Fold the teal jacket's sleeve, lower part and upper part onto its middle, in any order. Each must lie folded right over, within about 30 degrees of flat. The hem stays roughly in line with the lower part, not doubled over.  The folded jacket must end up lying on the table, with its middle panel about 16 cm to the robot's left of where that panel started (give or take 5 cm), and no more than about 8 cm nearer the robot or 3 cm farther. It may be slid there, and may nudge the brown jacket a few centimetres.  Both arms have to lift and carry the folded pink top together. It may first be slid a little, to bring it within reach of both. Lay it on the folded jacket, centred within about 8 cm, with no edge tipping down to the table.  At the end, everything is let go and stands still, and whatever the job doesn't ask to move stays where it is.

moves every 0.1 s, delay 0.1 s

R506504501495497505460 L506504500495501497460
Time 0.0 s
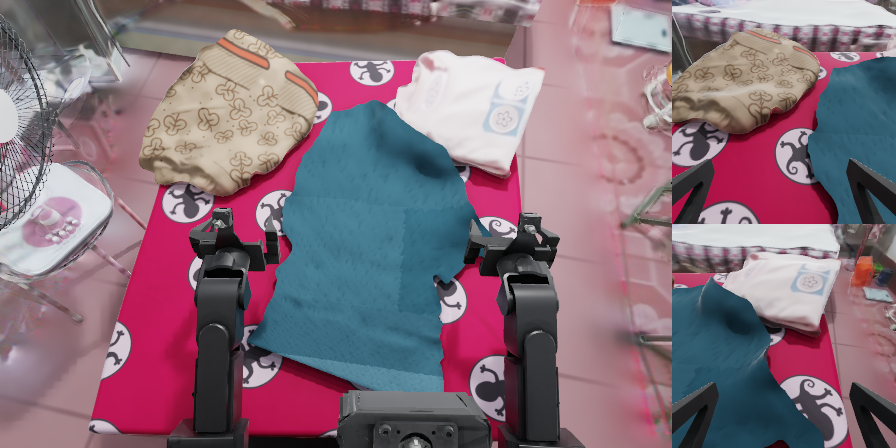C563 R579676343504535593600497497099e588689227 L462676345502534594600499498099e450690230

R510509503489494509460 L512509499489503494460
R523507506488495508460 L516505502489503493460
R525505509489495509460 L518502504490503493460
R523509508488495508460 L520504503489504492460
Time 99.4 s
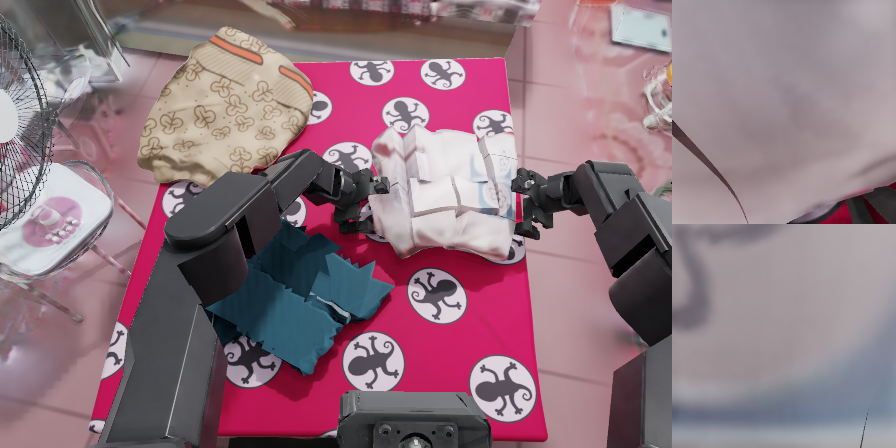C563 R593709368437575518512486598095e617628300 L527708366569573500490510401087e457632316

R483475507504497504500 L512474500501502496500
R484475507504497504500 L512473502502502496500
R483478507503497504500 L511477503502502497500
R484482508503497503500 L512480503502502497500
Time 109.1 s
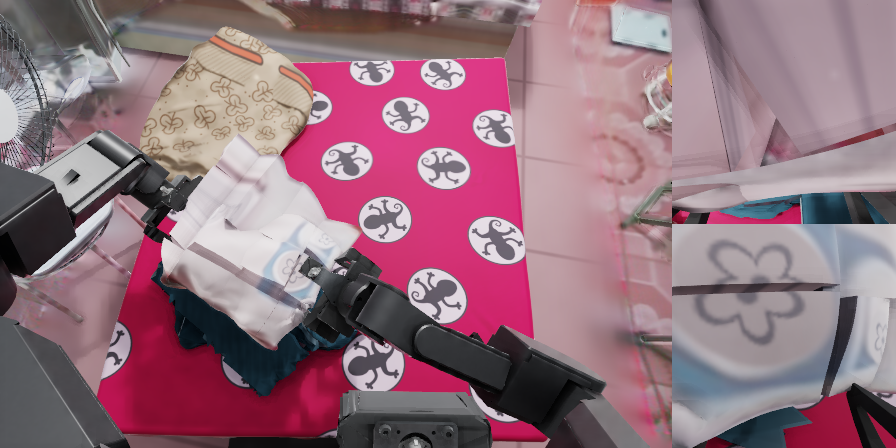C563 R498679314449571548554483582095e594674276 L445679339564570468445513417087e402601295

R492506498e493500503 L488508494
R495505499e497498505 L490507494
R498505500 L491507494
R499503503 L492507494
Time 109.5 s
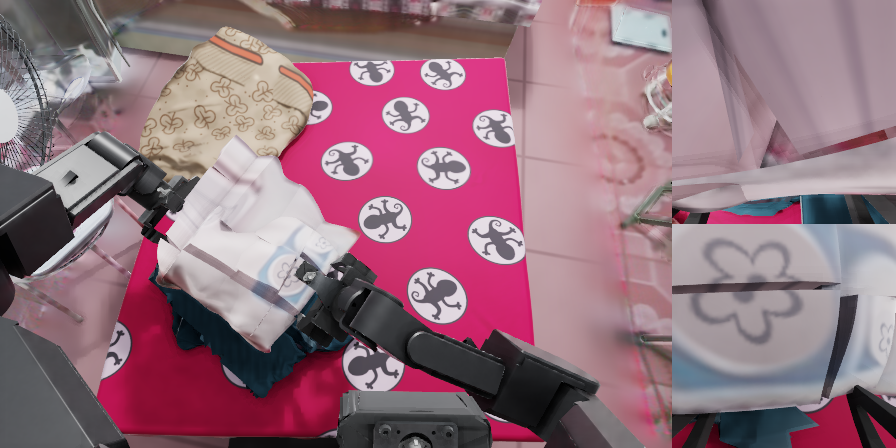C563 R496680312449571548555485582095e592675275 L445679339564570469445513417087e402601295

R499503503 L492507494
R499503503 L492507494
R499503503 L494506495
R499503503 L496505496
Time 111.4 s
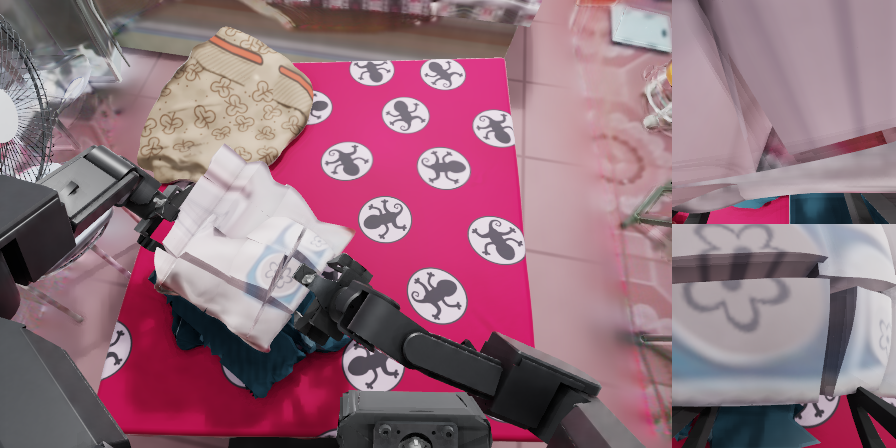C563 R494682314446567551555483582095e593675274 L440687339564571471448512416087e402605295

R508535498495501493500 L511510496498503500500
R508537498495501493500 L511511496
R509540497494502493500 L511512496499503499500
R508532496496501494500 L509511497
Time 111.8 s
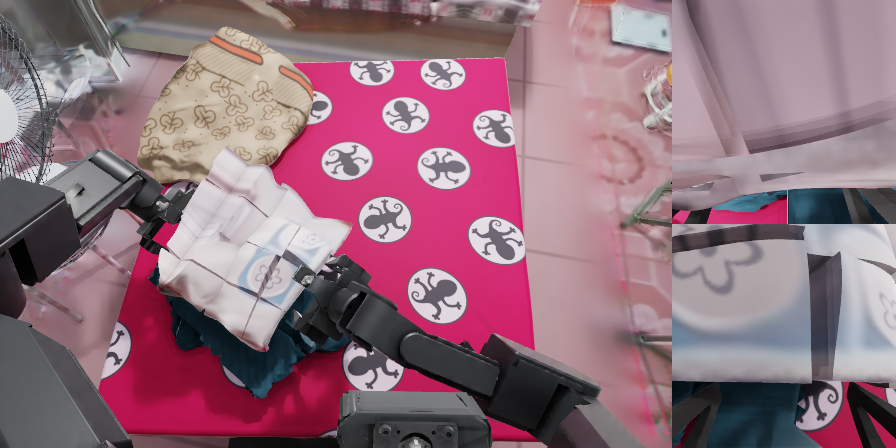C563 R494686314446568550555483582095e593675274 L441690338564571469446511416087e403606296

R507523498498501496500 L503504501
R507520498498501496500 L502502502
R508520497497500495500 L503501502
R508518497497500495500 L503501502
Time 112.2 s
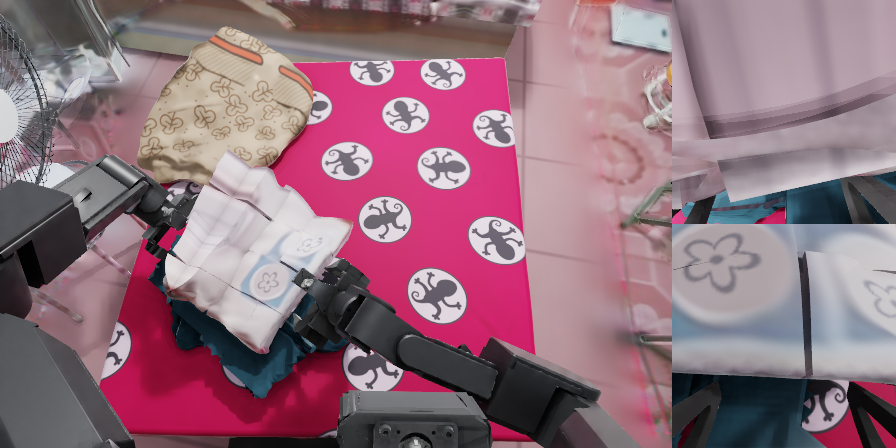C563 R493689314446568550556484582095e593676272 L442692337564570468446511417087e404608296

R508518498498501495500 L503500502
R507514499498501496500 L503500502
R505509499 L503500502
R503503500 L501500502
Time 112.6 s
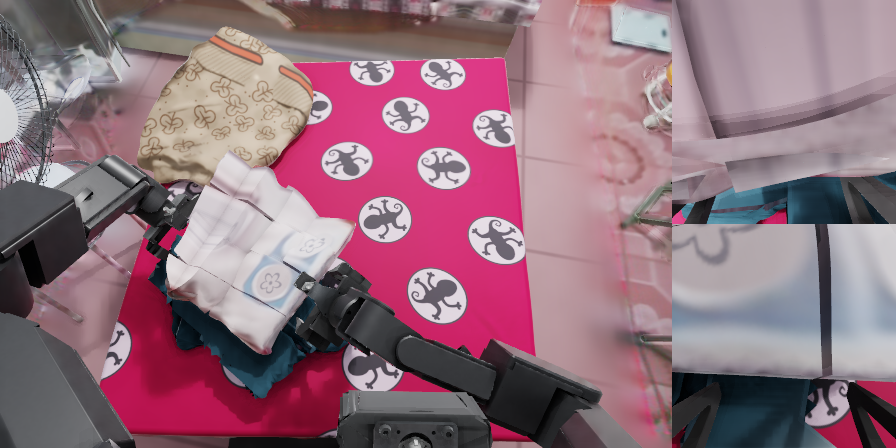C563 R495692313449571548555484582095e593676272 L442692337563570468445511417087e404608296

R501501501
hold
hold
hold
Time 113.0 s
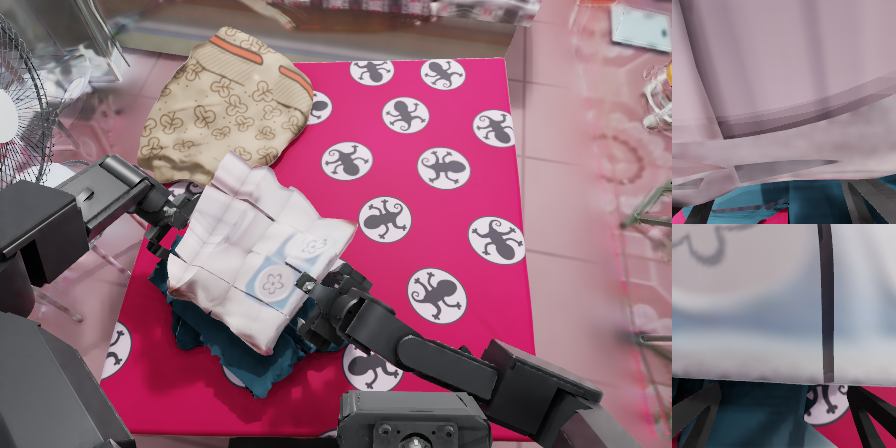C563 R495693313449571548555484582095e593676272 L442692338563570468446511417087e404608297

hold
hold
L496498503
L491497506
L486497509
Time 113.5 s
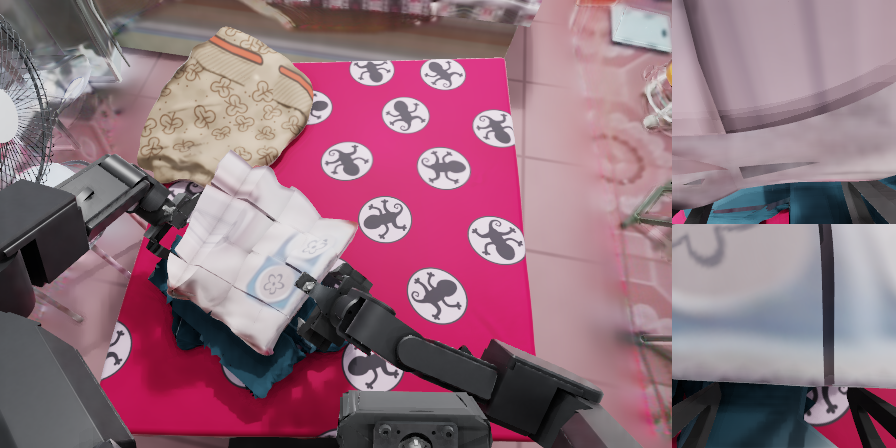C563 R495693313450572548555484582095e593676272 L442692338564569467445512417087e405608297

L484497510
L484496510
L485495512
L486495513
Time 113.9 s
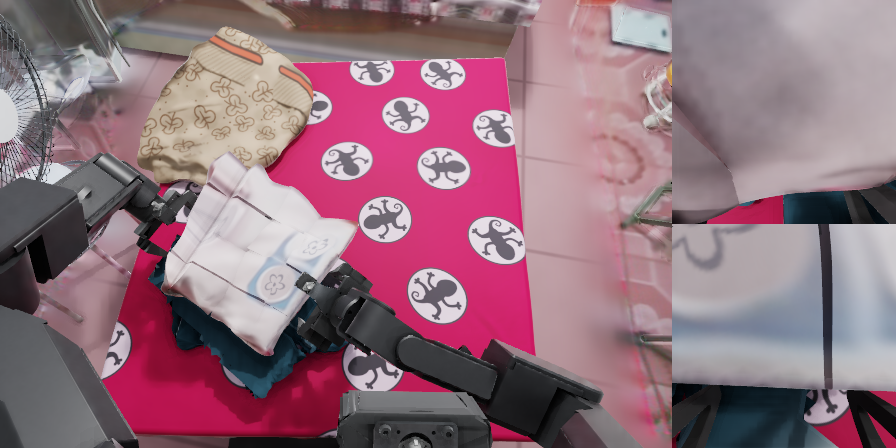C563 R495693313450572548555484582095e593676272 L436692340564569467445511417087e406608298

L487495513
L491494511e508492508
L493496509e508493508
L494495510
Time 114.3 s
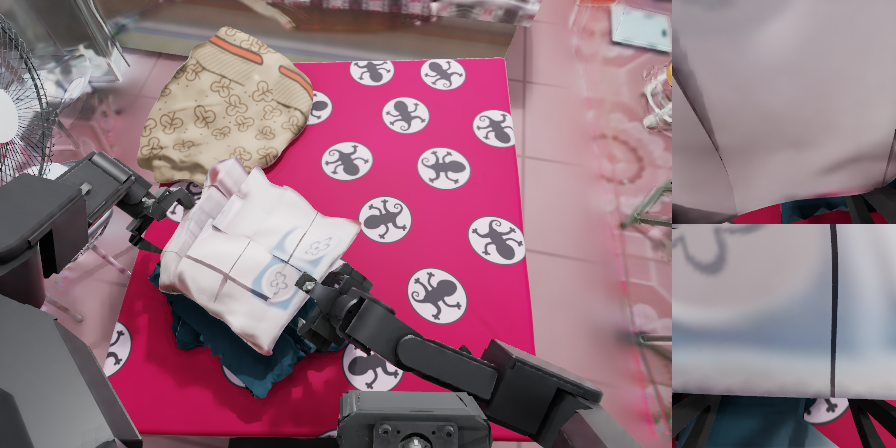C563 R495693313450572548555484582095e593676272 L432694342563570467445510417087e409609301

L494495510
L495496508
L495498506
L495501505
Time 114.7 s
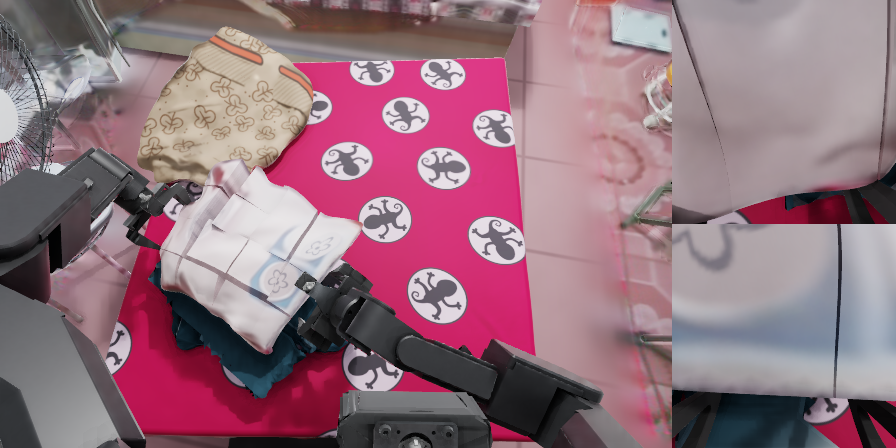C563 R495693313450572548555484582095e593676272 L431693344564570467445511417087e411609302

L494502506
L495502503
L496502500
L496500500
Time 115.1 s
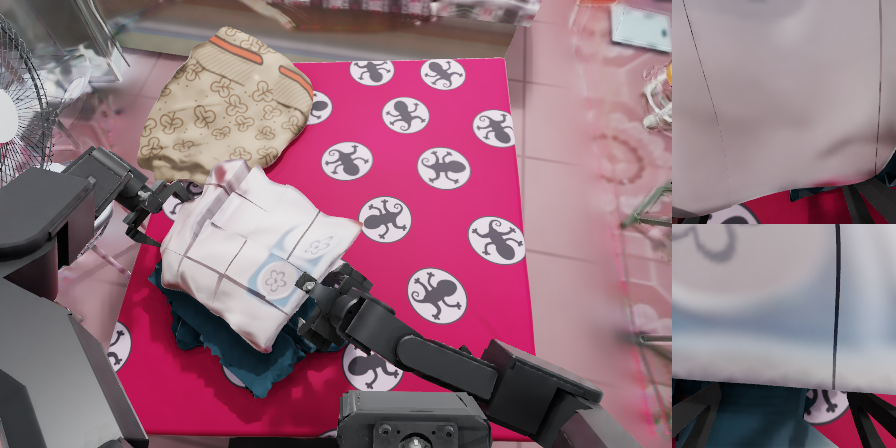C563 R495693313450572548555484582095e593676272 L430693346564570468445512417087e412610303

L497500500
L497500500
L497500500
L497500500
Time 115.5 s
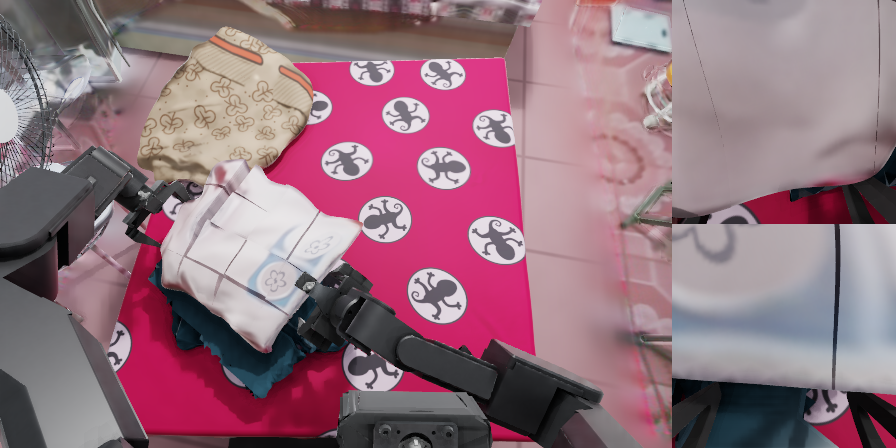C563 R495693313450572548555484582095e593676272 L430693346564570468445512417087e412610303

L498499500
hold
hold
hold
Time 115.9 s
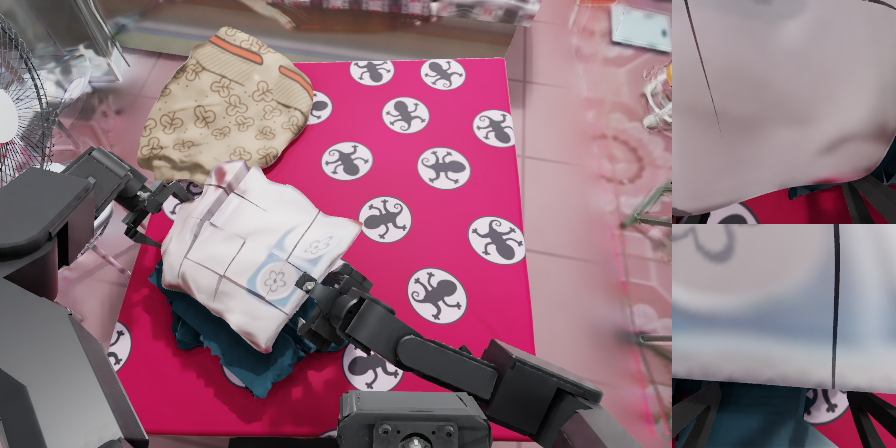C563 R495693313450572548555484582095e593676272 L429694346564570468445512417087e412610303

hold
hold
hold
hold
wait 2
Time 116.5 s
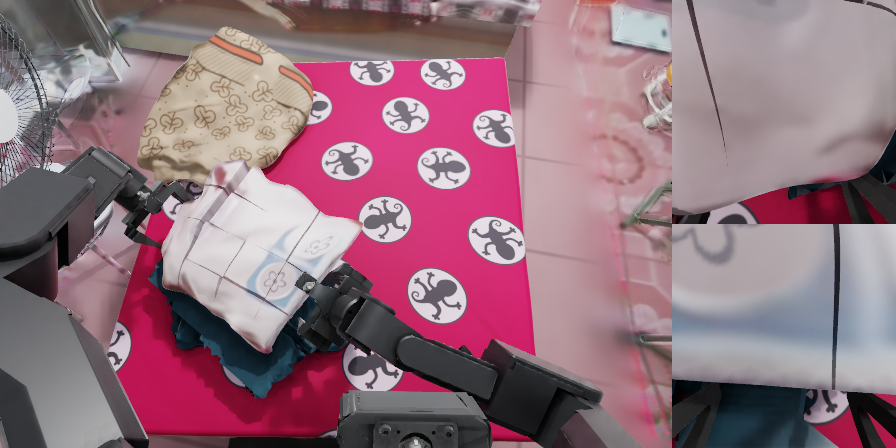C563 R495693313450572548555484582095e593676272 L429694346564570468445512417087e412610303

hold
hold
hold
hold
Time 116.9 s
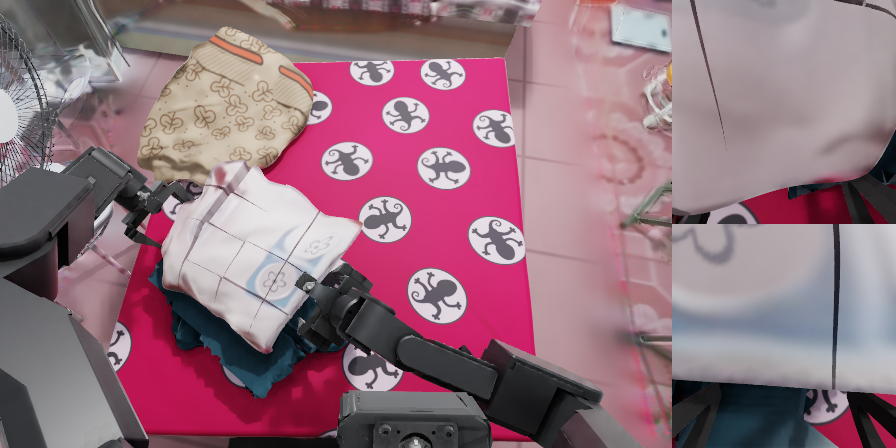C563 R495693313450572548555484582095e593676272 L429694346564570468445512417087e412610303

hold
hold
R511497493 L492500505500499501500
R522495487 L484499509501498502500
R530491482 L478496514502496504500
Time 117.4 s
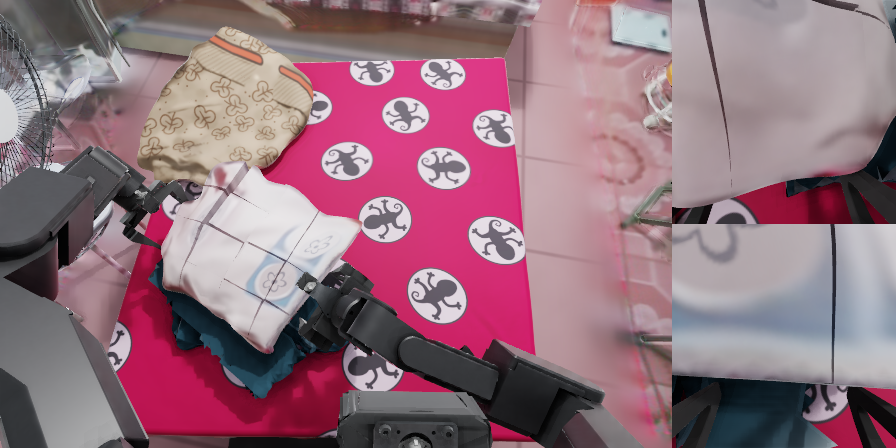C563 R498692312449571549555483582095e596676271 L427693347564570468446512417087e413610304

R530491480 L479493512502496504500
R527485482 L482487509502496505500
R526481485 L486479507502496504500
R526478488 L491472505504496502500
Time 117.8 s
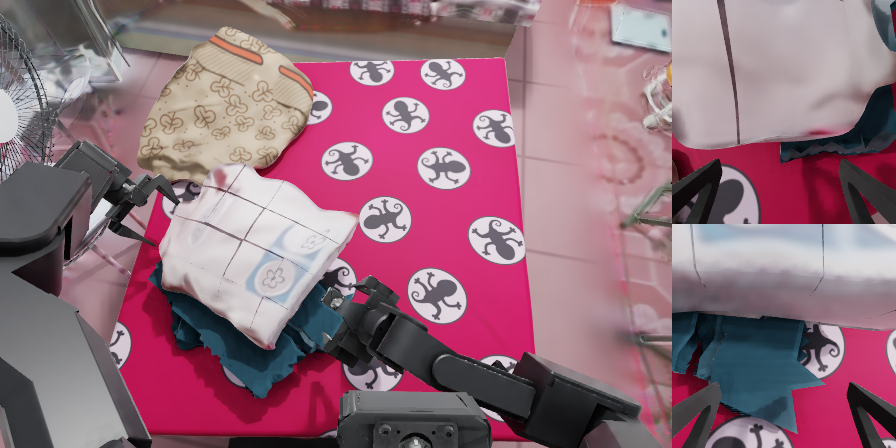C563 R509688305450572548554483583095e607673266 L422689350561573471448510415087e412607304

R525477489 L491474498503496502500
R524475489 L495474494502497501500
R524475489 L501474496502498501500
R522476491 L503474497503498500500
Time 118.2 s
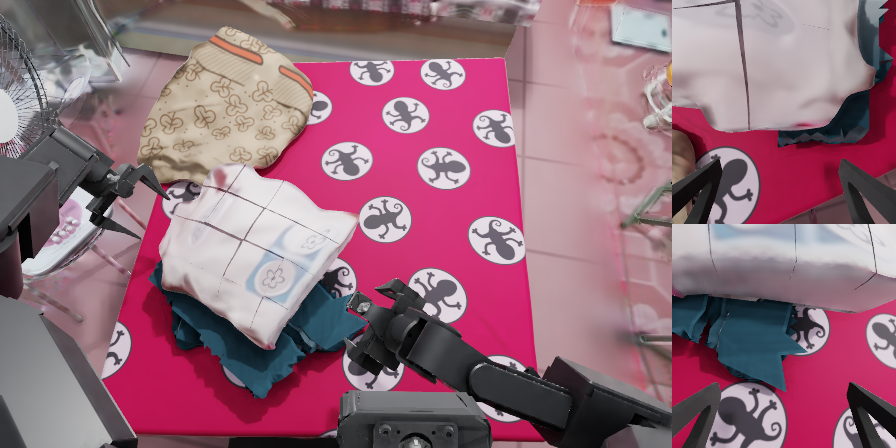C563 R518680301450573547554483582095e615669264 L418680348559577476452509413087e406599299

R520477492 L501477497503498501500
R516481494 L500481497502497501500
R513483496 L503483500503497500500
R508489499 L503488502503499499500
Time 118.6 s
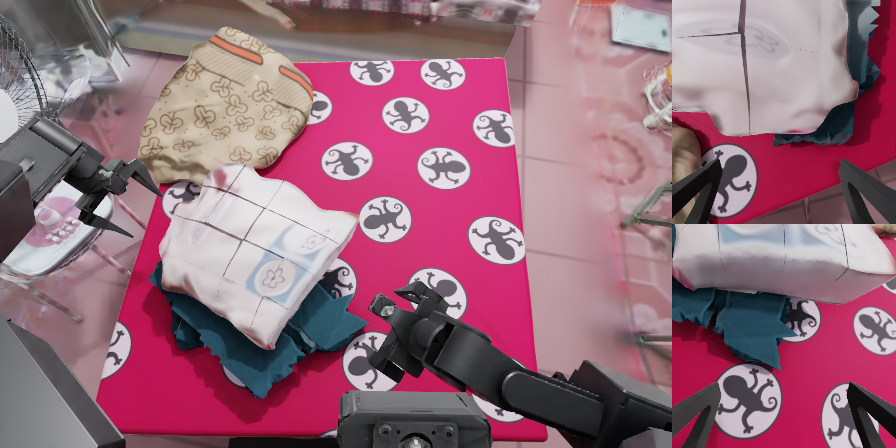C563 R524674298450573547554484583095e620666263 L418675346557580479455509411087e402594295

R504494500 L502492503
R503497501 L500495504
R503497501 L500495503
R503497502 L500495503
R503497502 L500495504
R502497501 L499496503
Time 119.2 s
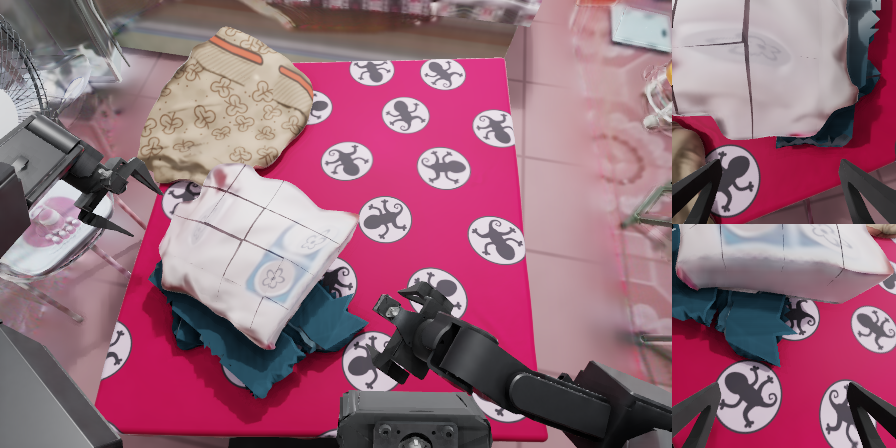C563 R524673298450572547554484582095e621665262 L419674346557579480455510411087e401593293

R501498500 L499497502
L498498501
hold
hold
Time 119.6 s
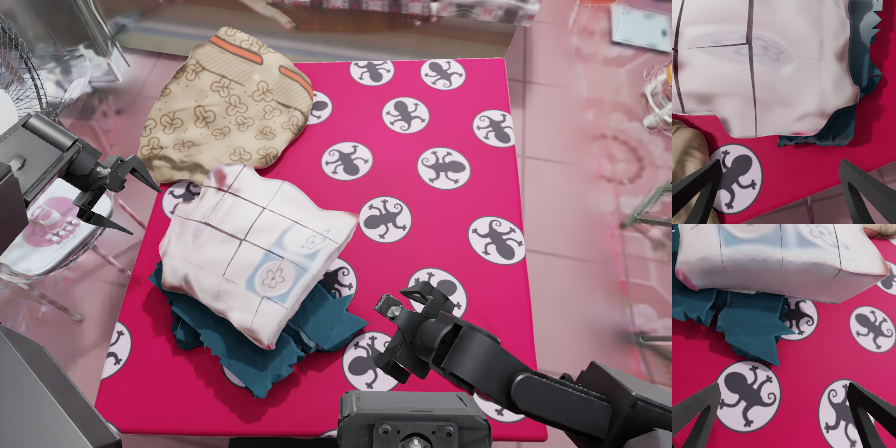C563 R524673298449572548555484582095e621665262 L418673346558579480455510411087e400592293

hold
L494502487499496500460
L489504473499492499460
L485504462499491498460
L493504474498495498460
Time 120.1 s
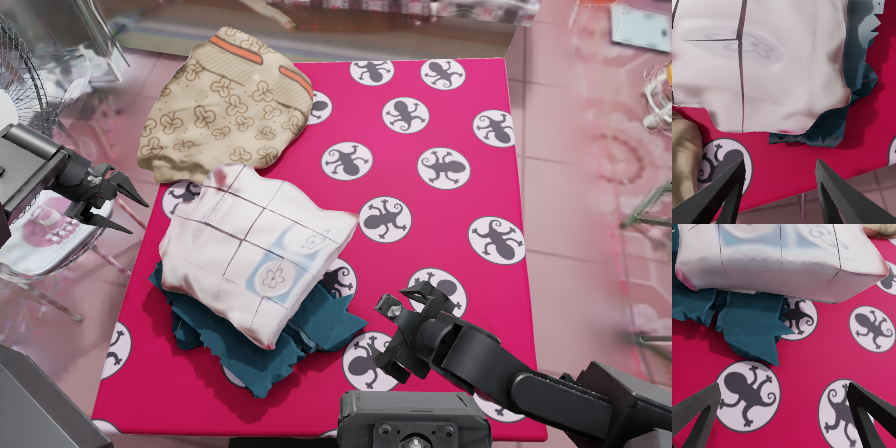C563 R525673298450572548555484582095e621665262 L413673339560579488466511407036e394592285

L501506475498497498464
L503509471498495498481
L497511457497493497500
L492512467496495499500
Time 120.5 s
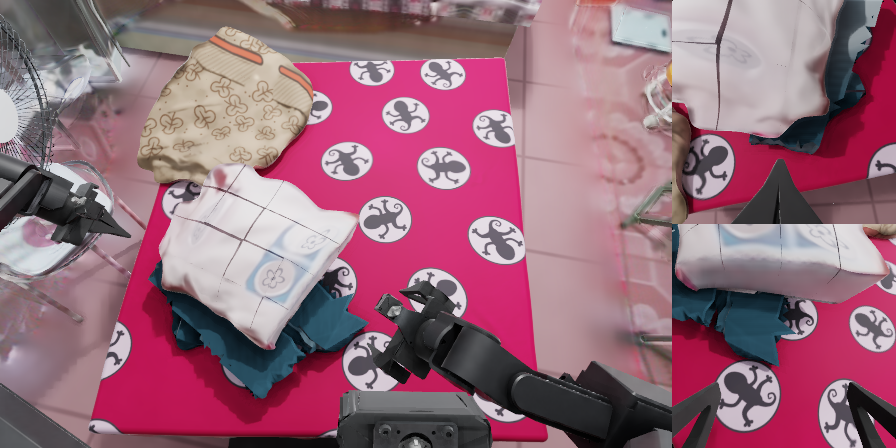C563 R525673298450572548555484582095e621665262 L411674330563578494476512404000e387592274

L502511470497496498500
L510512470498495499500
L507514456496494498500
L501511467496495499500
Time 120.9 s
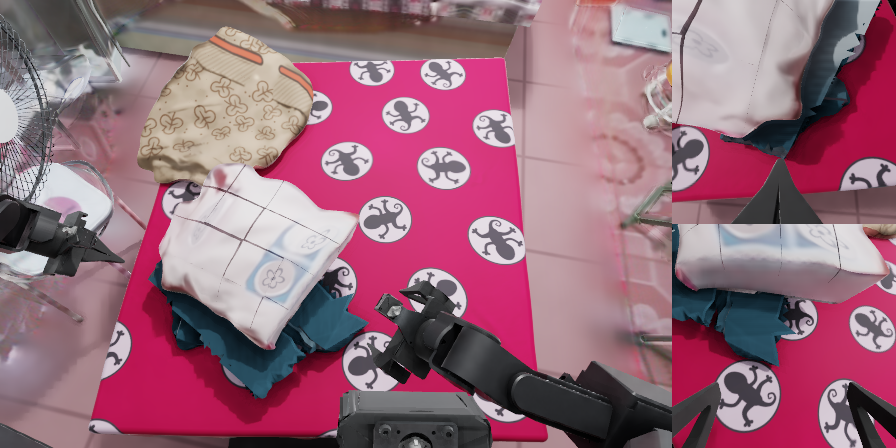C563 R525673298450572548555484582095e621665262 L411677319565576500487511402000e382593263

L508511471497496498500
L516512471498494497500
L515516458497494498500
L506512467497496499500
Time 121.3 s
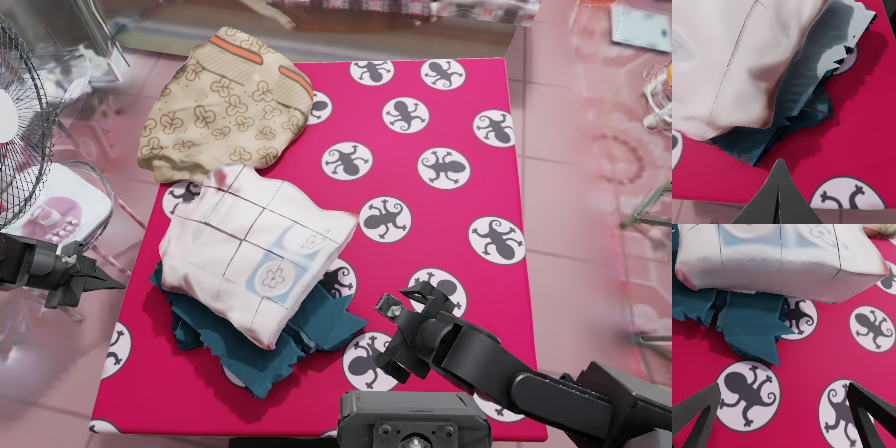C563 R525673298450572548555484582095e621665262 L414679311566575505496511401000e379593254

L513513470496497499500
L520517471497494499500
L524521458495494497500
L512517464494496498500
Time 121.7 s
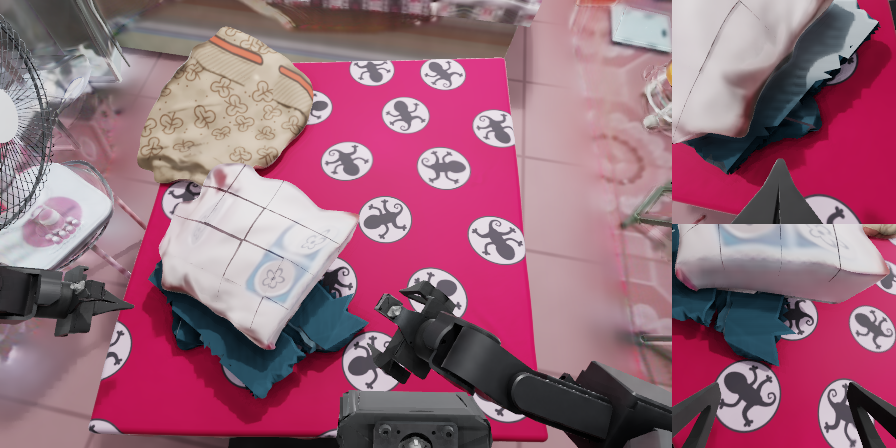C563 R525673298450572548555484582095e621665262 L419683301566573514509511401000e377593245

L516517469495497498500
L522519473497494498500
L528525460494494498500
L517518466494496498500
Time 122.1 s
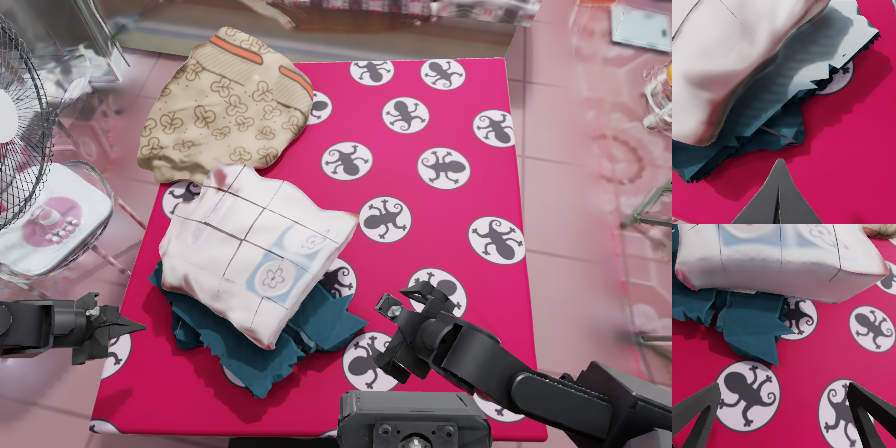C563 R525673298450572548555484582095e621665262 L424689294565573520519510402000e376593242

L521517474495497497500
L525522481497493498500
L532529470494494497500
L527520474494498497500
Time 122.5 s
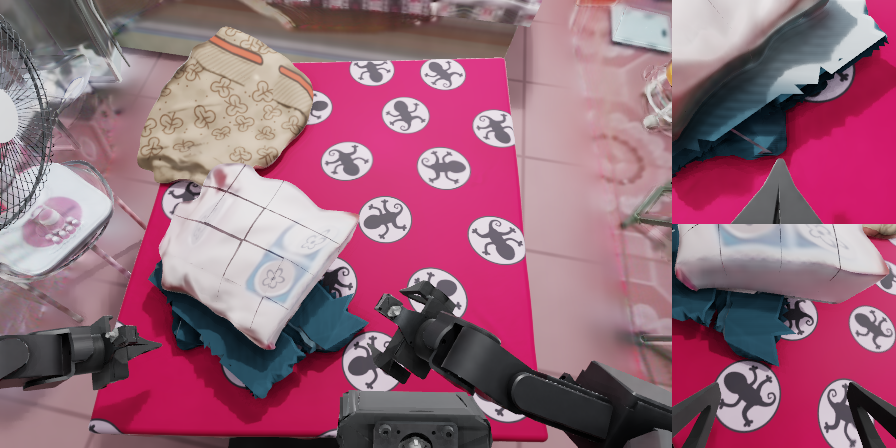C563 R525673298450572548555484582095e621665262 L430695289564572528531509405000e376595243

L524518481494498497500
L520519490496494498500
L523522484495497498500
L521518483495498497500
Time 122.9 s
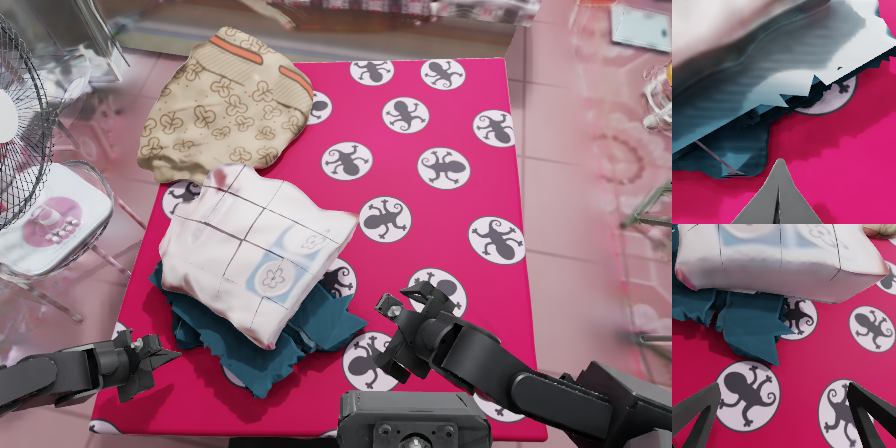C563 R525673298450572548555484582095e621665262 L437701288563571531538507408000e377599248

L515514485496499498500e501514505
L512513487496498498500e501513503
L511510493497497498500
L512508498498497498500
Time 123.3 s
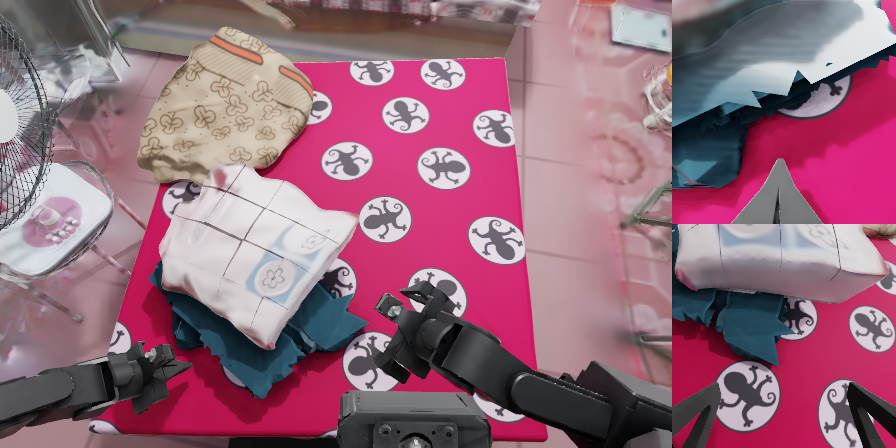C563 R525673298450572548555484582095e621665262 L439705285562572532543503410000e378602250

L512508496498497498500
L511510491497498498500
L512510491497498497500
L511509491497498498500
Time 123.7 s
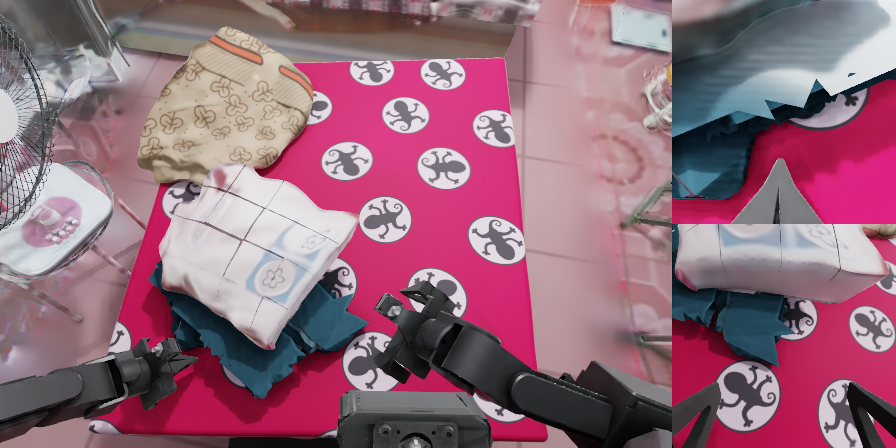C563 R525673298450572548555484582095e621665262 L441707288561571537549504413000e378605252

L508507490497500499500
L507505489497501499500
L507505489497501499500
L507504489497501498500
L507504489497502498500
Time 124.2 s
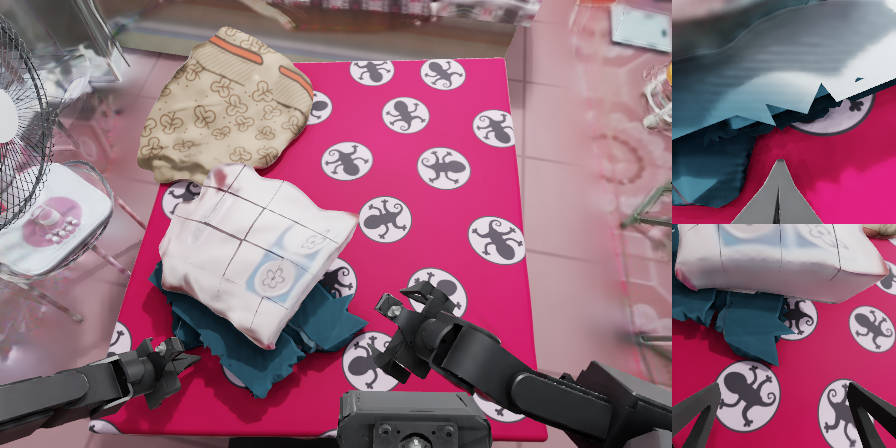C563 R525673298450572548555484582095e621665262 L441708288560570537550503413000e378606253

L505504492
L503502495
L502501497
L501501498
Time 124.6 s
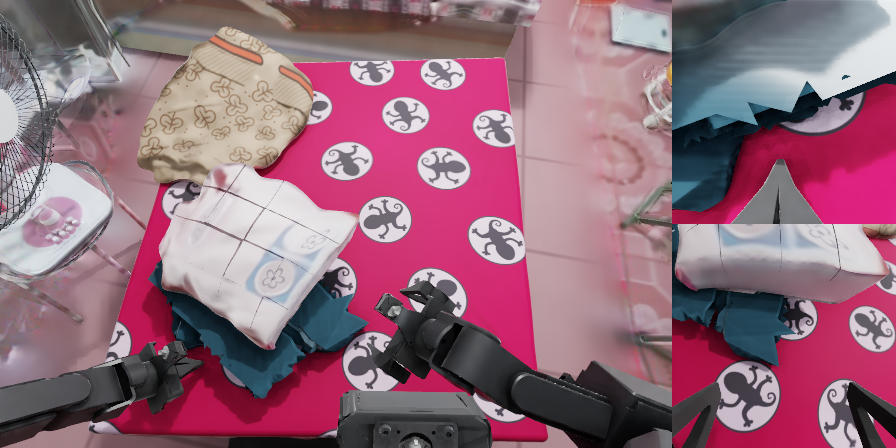C563 R525673298450572548555484582095e621665262 L442709286561571535549501413000e379607254

hold
hold
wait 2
L505500507
L511500514
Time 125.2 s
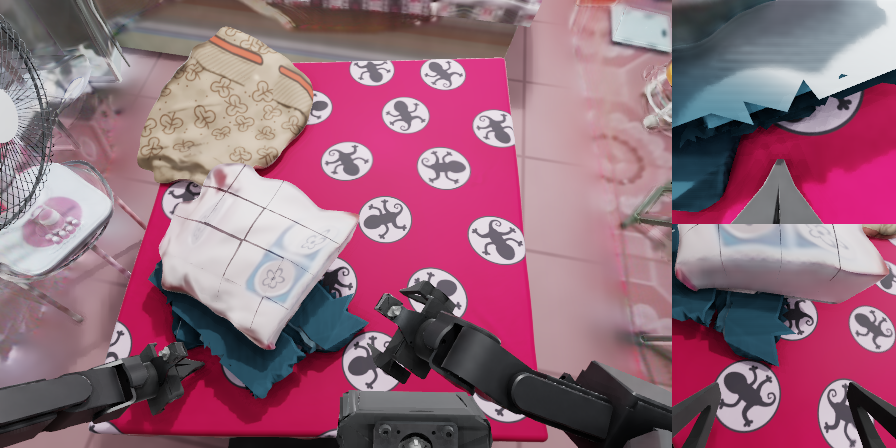C563 R525673298450572548555484582095e621665262 L443709286561571535549501413000e379607254

L516499520
L516497524
L518494525503499500500
L521492525504499500500
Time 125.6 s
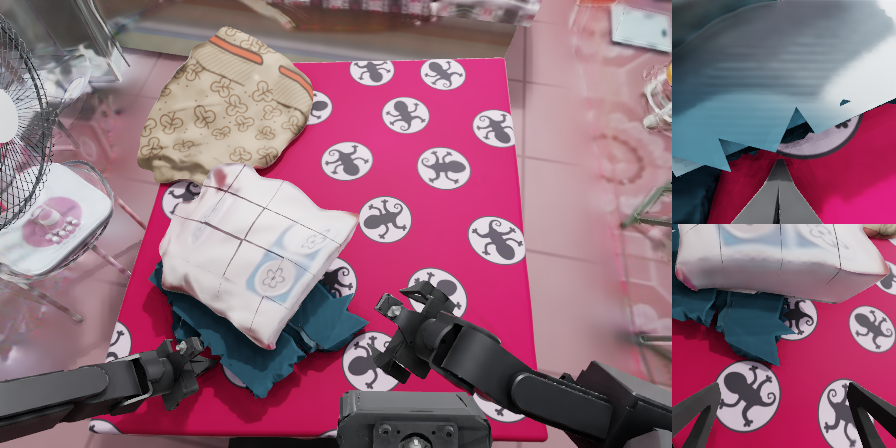C563 R525673298450572548555484582095e621665262 L448711287561573531548497412000e380611258

L528490525504500498500
L500500500500500500500
L500500500500500500500
L492502504500498503500
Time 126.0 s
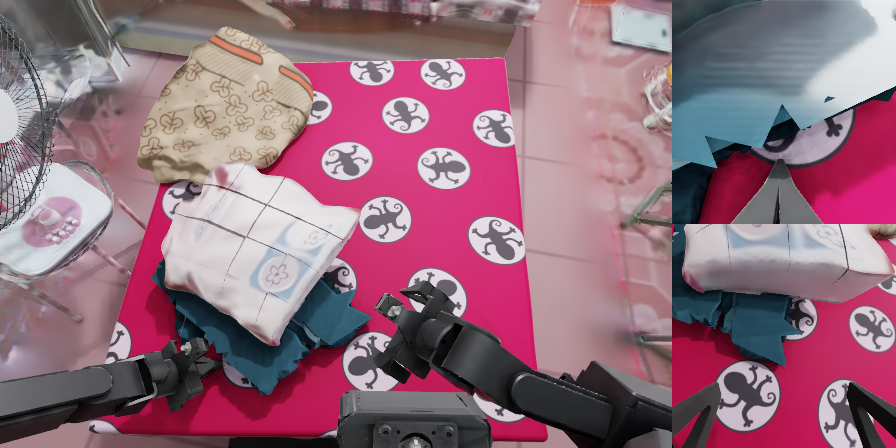C563 R525673298450572548555484582095e621665262 L449711287561573531548497412000e380611258

L494499503
L494499503
L496499504
L496499504
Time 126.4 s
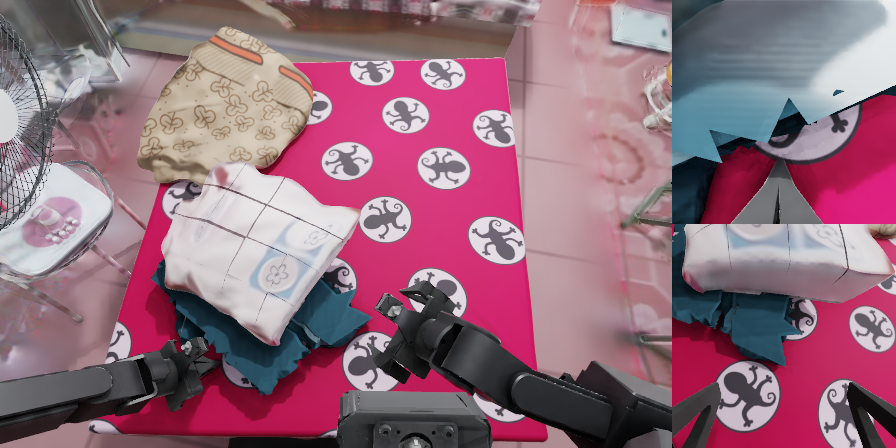C563 R525673298450572548555484582095e621665262 L449712287560574531548496413000e380611258

L495495504502499500500
L494491505503499500500
L493489505503498500500
L495487504504499499500
L497486504504499499500
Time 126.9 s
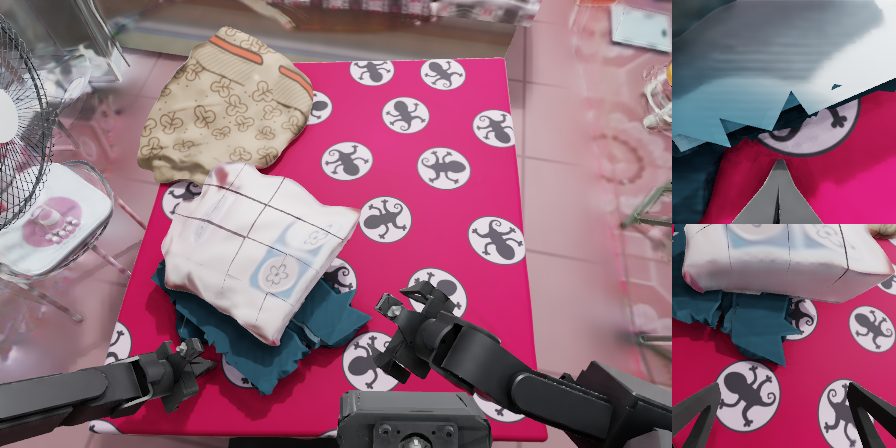C563 R525673298450572548555484582095e621665262 L448710286561572532549498413000e380609256

L496486505504499500500
L497487506504500500500
L499488511503499500500
L501487515
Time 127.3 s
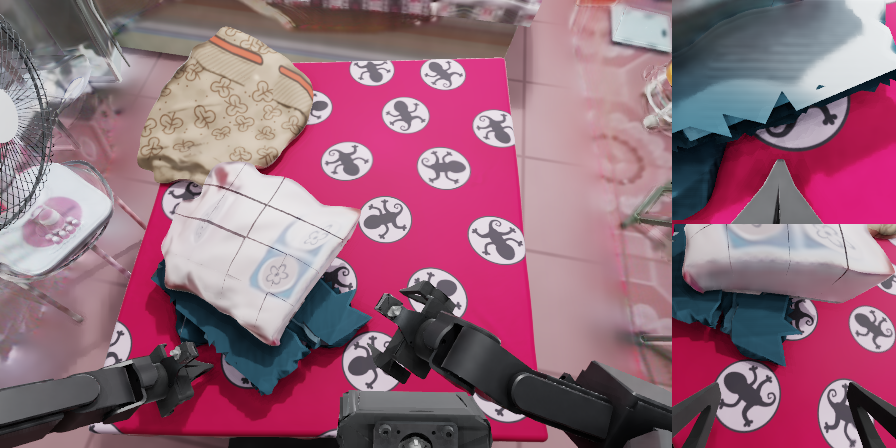C563 R525673298450572548555484582095e621665262 L447707285561572533549499413000e379607255

L502486518503499499500
L501486517503499499500
L499486517
L499488514
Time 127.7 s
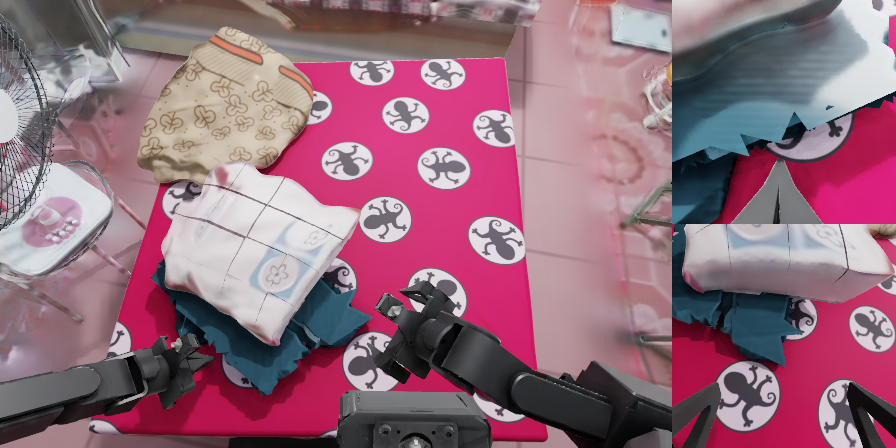C563 R525673298450572548555484582095e621665262 L448704288562571533549498413000e379606254

L502489514503499500500
L505490512
L508488514
L510488513
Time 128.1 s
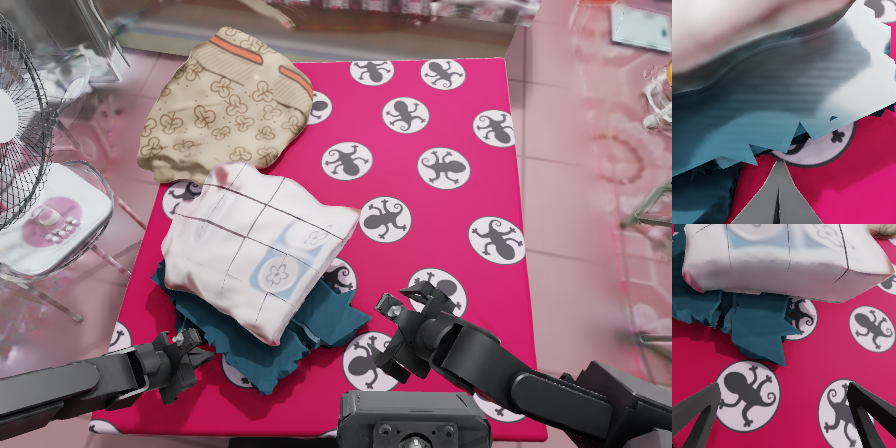C563 R525673298450572548555484582095e621665262 L449703289561572533549498413000e379606254

L509488513503500499500
L512488515503500498500
L514489517504500498500
L516489518505501498500
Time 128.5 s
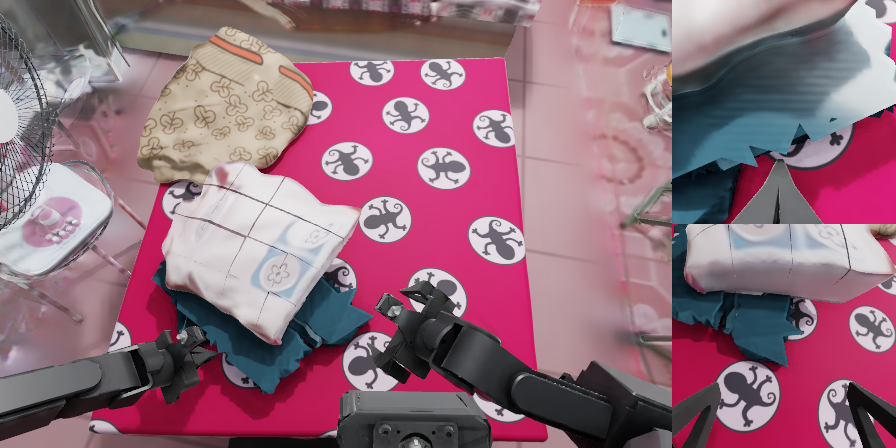C563 R525673298450572548555484582095e621665262 L450703289560573533550498413000e379606255

L516490518504500498500
L512490516504500499500
L512490516504500499500
L512490517504500498500
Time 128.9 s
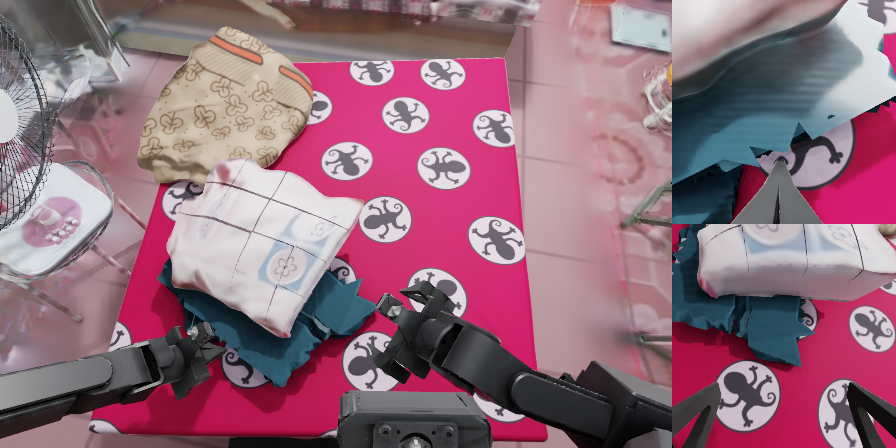C563 R525673298450572548555484582095e621665262 L454703291560573533550498413000e380608257

L514490518504500498500
L514491518504500499500
L511490517504500498500
L511490517503500498500
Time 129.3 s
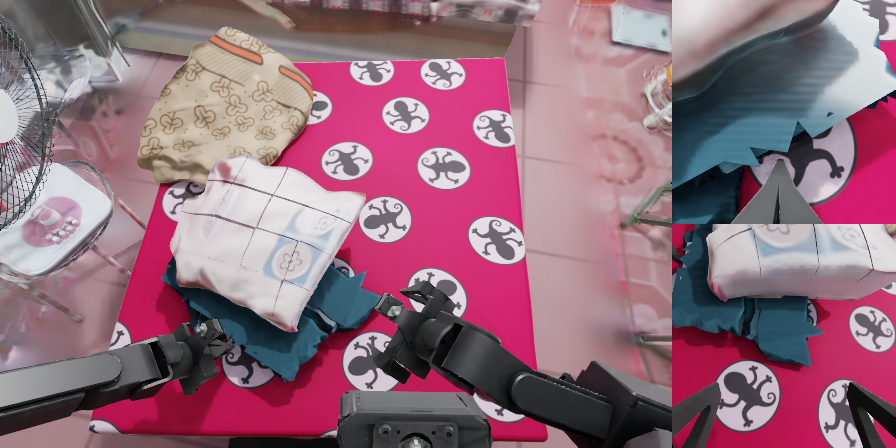C563 R525673298450572548555484582095e621665262 L458703293560573533550498413000e381610260

L511490517503500499500
L514490518504500499500
L515490518504500498500
L512490516504500498500
